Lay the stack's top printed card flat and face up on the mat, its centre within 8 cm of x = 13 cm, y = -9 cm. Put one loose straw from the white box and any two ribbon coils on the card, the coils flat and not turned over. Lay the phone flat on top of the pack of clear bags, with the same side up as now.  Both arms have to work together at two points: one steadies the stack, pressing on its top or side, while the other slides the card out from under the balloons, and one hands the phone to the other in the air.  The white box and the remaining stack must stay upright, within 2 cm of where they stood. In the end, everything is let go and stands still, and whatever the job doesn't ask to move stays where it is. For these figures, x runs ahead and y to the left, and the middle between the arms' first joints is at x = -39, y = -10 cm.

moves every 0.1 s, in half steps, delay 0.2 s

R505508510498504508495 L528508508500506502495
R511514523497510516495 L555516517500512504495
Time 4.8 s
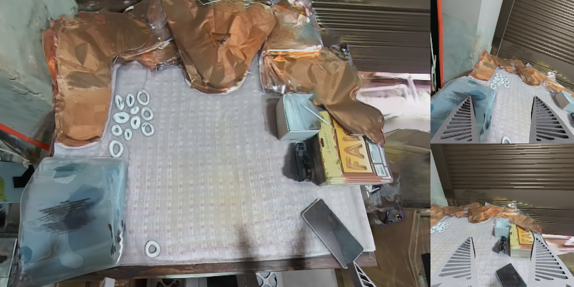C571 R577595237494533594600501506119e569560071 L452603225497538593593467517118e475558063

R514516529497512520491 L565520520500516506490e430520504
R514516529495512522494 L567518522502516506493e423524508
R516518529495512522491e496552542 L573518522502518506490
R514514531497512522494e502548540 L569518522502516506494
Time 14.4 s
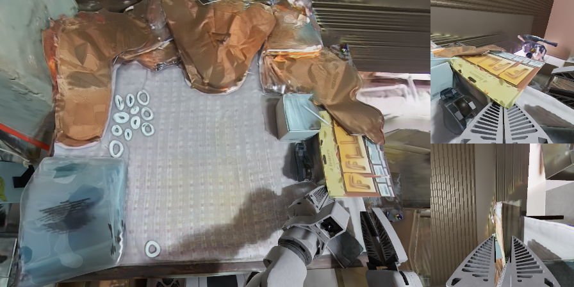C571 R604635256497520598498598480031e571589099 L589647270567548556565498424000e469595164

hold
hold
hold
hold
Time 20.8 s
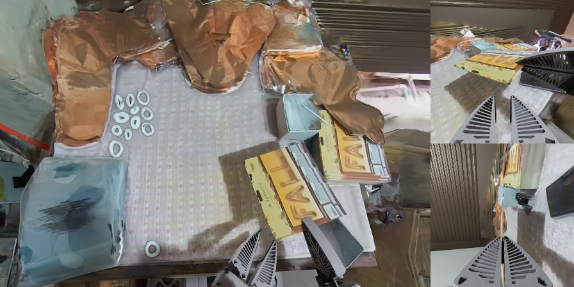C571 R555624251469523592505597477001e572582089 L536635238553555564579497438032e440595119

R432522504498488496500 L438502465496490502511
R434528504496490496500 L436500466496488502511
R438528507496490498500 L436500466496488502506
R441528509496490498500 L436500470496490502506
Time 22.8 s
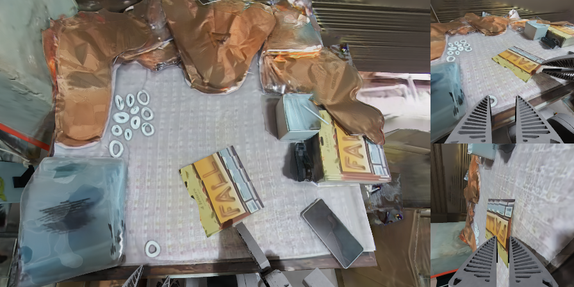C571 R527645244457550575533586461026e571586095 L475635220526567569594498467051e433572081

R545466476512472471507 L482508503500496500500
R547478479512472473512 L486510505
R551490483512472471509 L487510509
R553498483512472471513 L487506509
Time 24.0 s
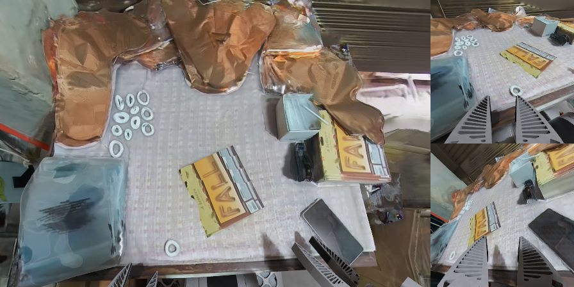C571 R562637237453558567584553513067e614577097 L469640221524568570595498470051e434572081

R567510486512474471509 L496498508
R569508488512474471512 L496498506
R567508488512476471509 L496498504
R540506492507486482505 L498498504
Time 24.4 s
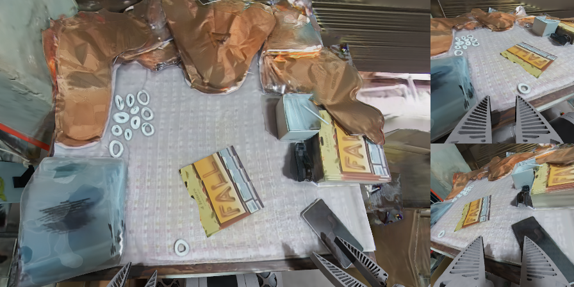C571 R575638235454562563589532533082e624569098 L469640222524568570595498470051e434572081

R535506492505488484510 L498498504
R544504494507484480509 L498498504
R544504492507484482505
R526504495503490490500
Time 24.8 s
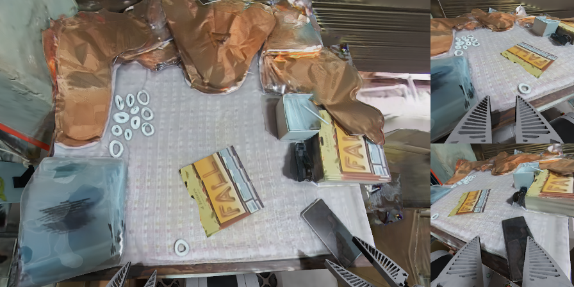C571 R585639233456565562587515546095e629562098 L468640222524567570595498470051e434572081

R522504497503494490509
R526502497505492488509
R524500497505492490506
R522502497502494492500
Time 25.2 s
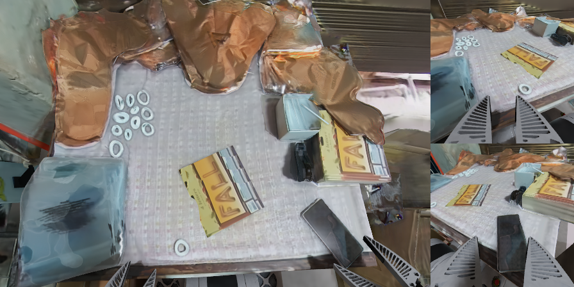C571 R589639232457567561585507552102e631559098 L468640222524567570595498470051e434572081

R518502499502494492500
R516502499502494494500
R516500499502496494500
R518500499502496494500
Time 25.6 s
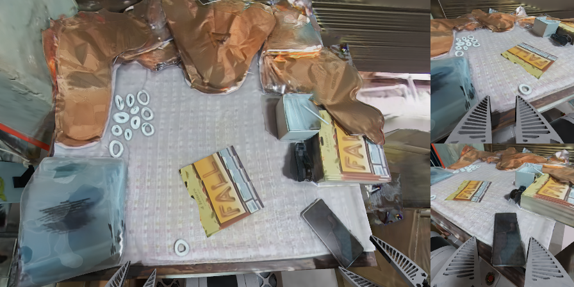C571 R592640232457567561583503555104e632558098 L468640222524567570595498470051e433572081

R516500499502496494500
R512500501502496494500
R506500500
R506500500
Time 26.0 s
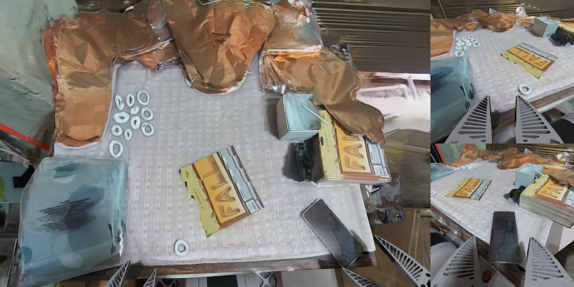C571 R594640232458568561582500557104e632557098 L468640222524567570595498470051e433572081

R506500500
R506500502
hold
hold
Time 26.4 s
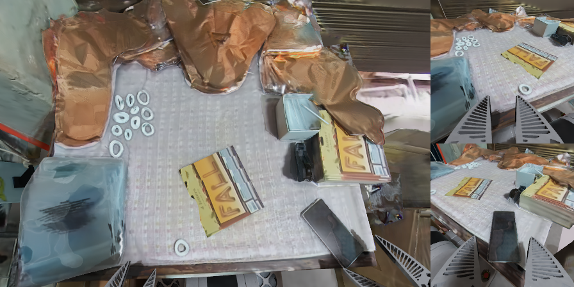C571 R595640232458568561582499557104e632557098 L468640222524567570595498470051e434572081

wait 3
R498508506 L526504505
R493514512 L550508509
R489516515 L553508513
R489516517 L553506515
R491518518500502500500 L551506517
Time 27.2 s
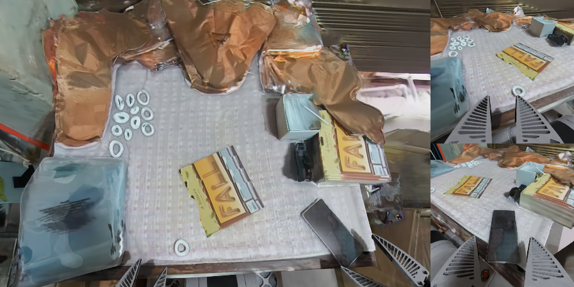C571 R594642233458568560582499558104e633558099 L476641223524567570595497469051e435575084

R491516518 L551510517
R491516518 L537524526
R491520516 L522536535
R491524516 L508532533
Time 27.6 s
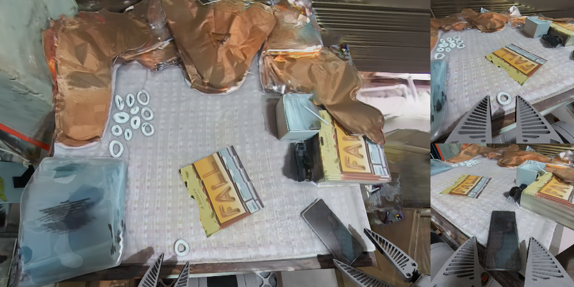C571 R592645236458568561582499558104e633560103 L487643226525567570595498469051e438581090

R489524517 L505524526
R493518516 L503518516
R497514512 L501516510
R498508508500502500460 L500508506500498502473
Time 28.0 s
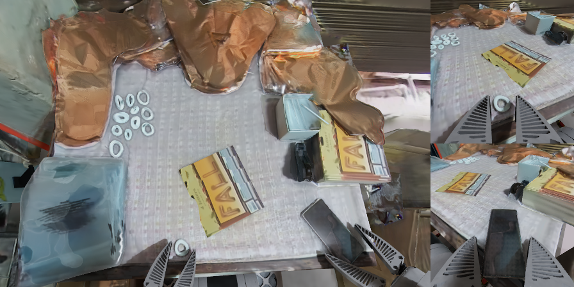C571 R590650238458568560582499557104e633563106 L490650231524567570595498469051e439586095

R498502504500502500460 L498502504500498502473
R498502500500500500460 L498500500498500500487
R496502498500500502460 L498500500498500500492
R496502498500500502460 L500500500500500500492
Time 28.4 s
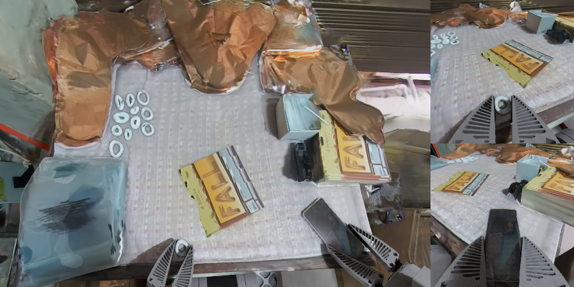C571 R590651240459568561582499557075e633564107 L490651233524568570595498470033e440587096

R496502498500500500460 L500500500500500500492
R498492498 L500490498
R498482498 L500482498
R502452498 L500450500
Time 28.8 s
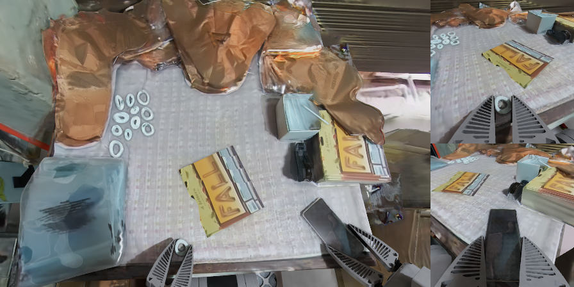C571 R590650240459568561582499557075e633563107 L490651233524568570595498469033e440587097

R498426496 L500424502
R492454492 L500446504
R493492488 L500480504
R496502494
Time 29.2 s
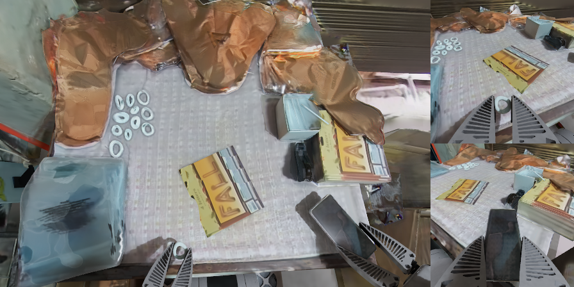C571 R590640241460568562582497557075e634561106 L489641232523568569595498470033e440588098

R496500496
R496500498
R496498498
hold
hold
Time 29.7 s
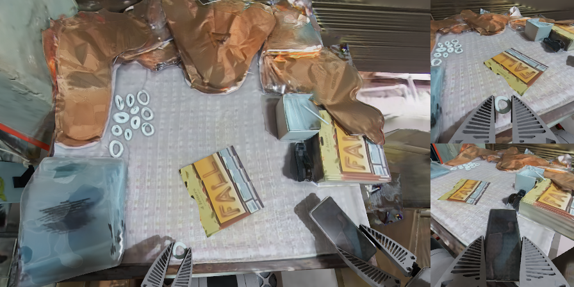C571 R590640240459568561582498557075e634561105 L489640233524568570595498470033e440588099

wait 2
R498498500500498500490 L519502521500508500490
R494496500502496500490 L536504540500516500490
R488490501504492498490 L543504550502520502490
R484486505506488496490 L541502554502520502490
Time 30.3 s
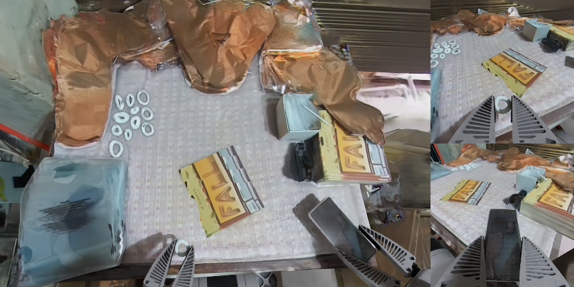C571 R589640239458568560582499558075e635560105 L492640235526568568594498466033e439590103

R480482507510484495490 L541504554500522502490
R476480505510482495490 L541504554502522502490
R474480505510480495490 L535510552502516502490
R472478506512480495490 L533518550502512500490
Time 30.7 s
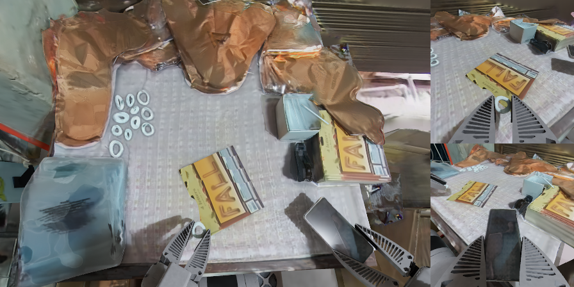C571 R585637239454566559577495564075e636559106 L501641244536568564588498453033e435593119

R470474506514478493490 L530528544502506500490
R466474504514476493490 L526536537
R462472504514474493490 L513528523
R460472506514472493490 L501518510
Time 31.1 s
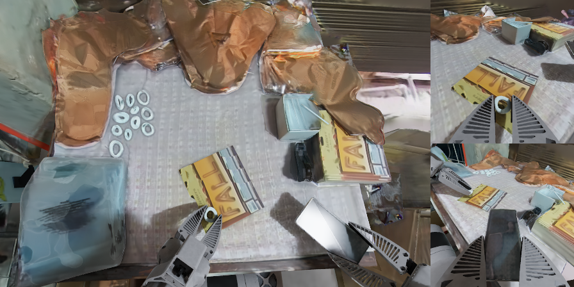C571 R577632240447563557565486575075e638558109 L509647254541568561584498446033e434594131

R456470508516470493490 L498512504
R453468509519468491490 L500512500
R447470509519468491490 L500508500500500502515
R443472509519466491490 L498506500500500502515e492496506
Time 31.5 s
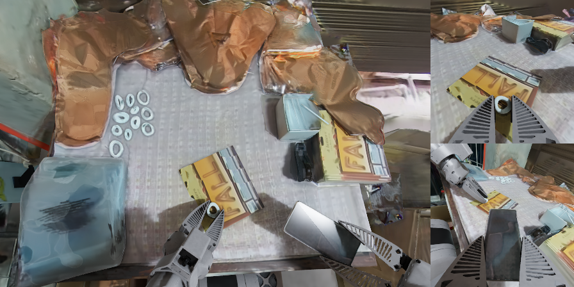C571 R570627240440561552550477584075e640557114 L509649255541567562584498446033e435595132

R439474509516470493490 L496498500500500502511
R437474511514476495490 L496494500
R441480511510484495490 L486468491504508502500
R447482511508490496490 L473446484508516504500
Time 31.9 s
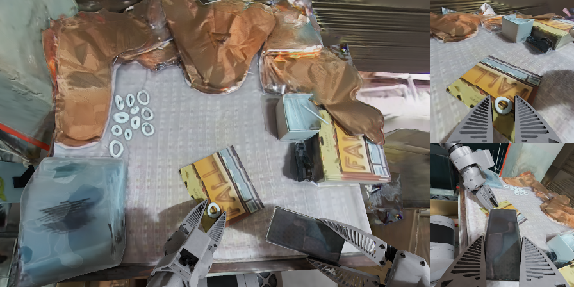C571 R558622241433559545531467589075e642556122 L509649255540568561584498446045e433594133

R457488510506492496490e497514524 L467448480510518509500
R449488511506492498490e496518530 L459458478511524511515
R441482519508492496490 L449460479513530511515
R463484518508496496490 L465482484510520509508
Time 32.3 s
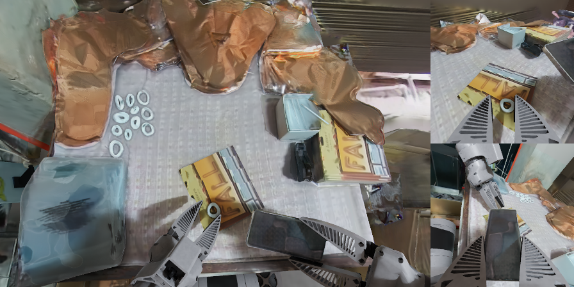C571 R546620241430558542523463590075e643556129 L503637253546565561577505436052e423587131

R461488514506494498490e494518528 L465484480510520509513
R447496509504492498490e490526536 L453470479512528509512
R463482522508494498490 L465482482508522506507
R463478526510496497490 L465486478508522508513
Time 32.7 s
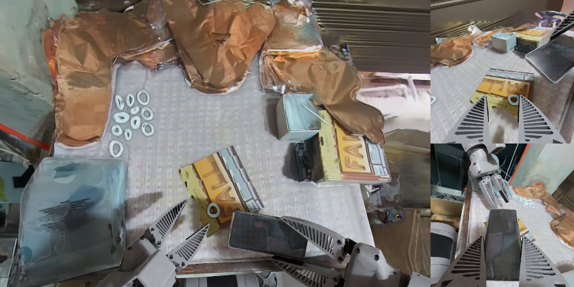C571 R537620241429558539519462590075e643558135 L495631251552562559566514427066e412578128

R449490517508494496490e484534537 L451472477512526509513
R461484518508494498490e479544523 L465486480508520506508
R460474528508496498490 L467490478508522506513
R447488517506494498490 L451472479514528509512
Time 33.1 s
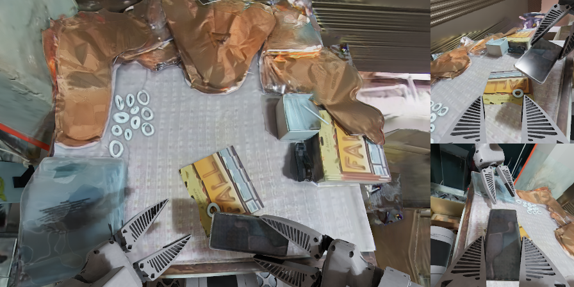C571 R527618243428558538514458590075e641563142 L486625248558561554552524418080e403566123

R463482522508494498490e478534529 L463484482510520509507
R459478524510494499490e472538531 L469488482508520508513
R441488517508494498490 L459472482512528509512
R433480520508492498490 L463470486513530511511
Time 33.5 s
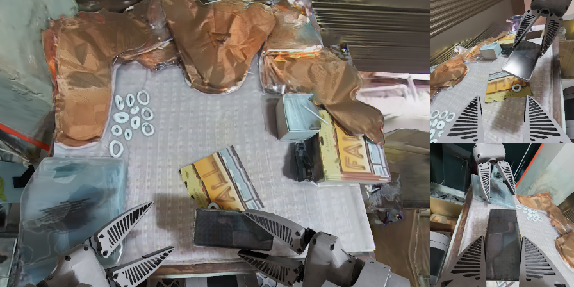C571 R519618244427558536510457590075e637569148 L479619245563560550538532413093e400560120

R434476526510492499490 L479472487514528509507
R439478525510492499490 L494474496514524509505
R447482521508494498490 L504480500512520507500
R459486520508496498490 L508486500508516504500
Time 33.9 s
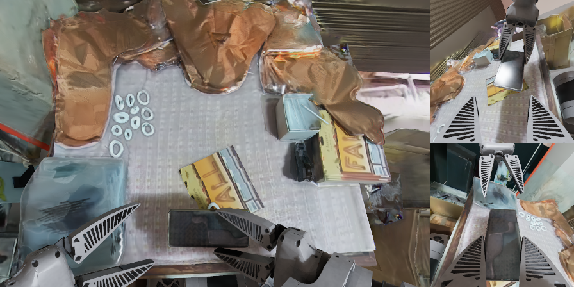C571 R506617244426558534504454589075e630577156 L474613243568559542519542411105e398555122

R479488517 L502494500504508504500e489476517
R483492513 L504496500502506502500e489472513
R481498511502498498490 L504500498502506502500
R481496511 L504500500504506502500
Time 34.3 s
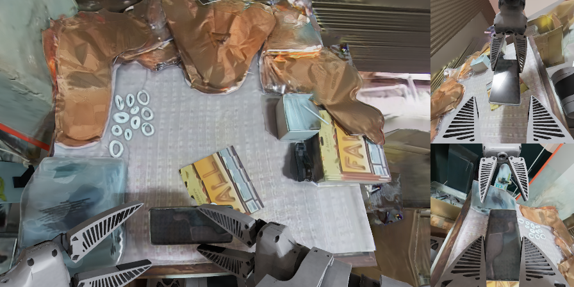C571 R498615246425557533502451587075e625580161 L475610243571559539510546412106e396552125

R487496513504498498490 L504498502
R489498509 L502500502
R489498509 L500500500502504502500e494482508
R491498510504500498490 L502500500e493480510
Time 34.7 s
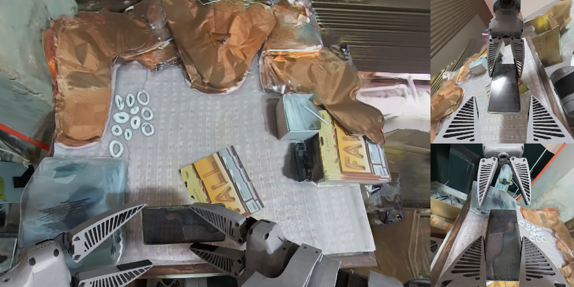C571 R494615247424557532500451587075e622582164 L476609243571559537507548412106e395550127

R491500510
R492500508502498498490 L502504496500502502500
R496498508 L502504496
R499498510 L502504498
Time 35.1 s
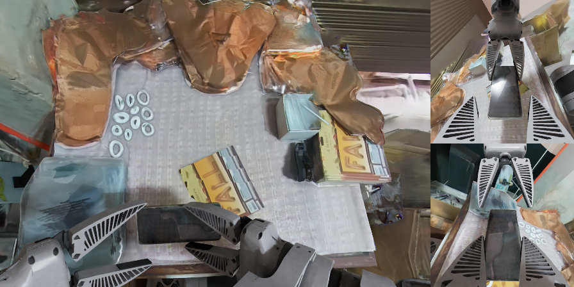C571 R492615247424557532499450587075e621582165 L476609243571560537505548413106e395548128

R502500506 L502504498
R502502506
R502502506
R502500506
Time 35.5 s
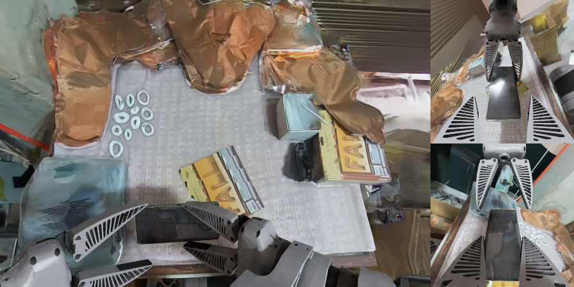C571 R492614247424557531498450587075e620582166 L476609243571560536504548413106e395548128

hold
hold
hold
hold
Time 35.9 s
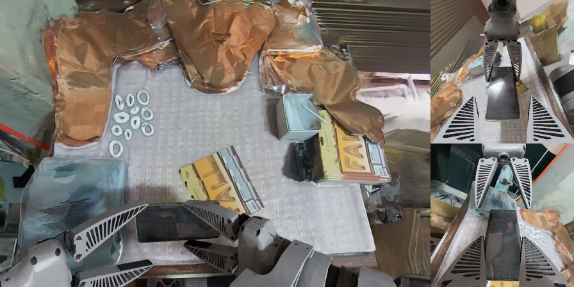C571 R492614248425557532498450586075e620582166 L476609243571560536504548413106e395548129

L519516511500500500493
L539530522500500500493
L533522528
L523510527
L515506519
L509502515
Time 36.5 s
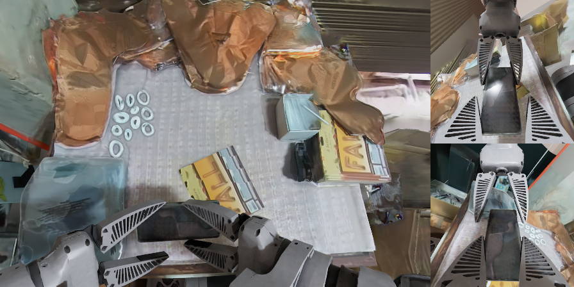C571 R492614248425557532498450586075e620582167 L483615245572560535503548412099e395549133

L504500508500500500460
L500498506500500500460
L498498502500500500460
L500498500500500500460
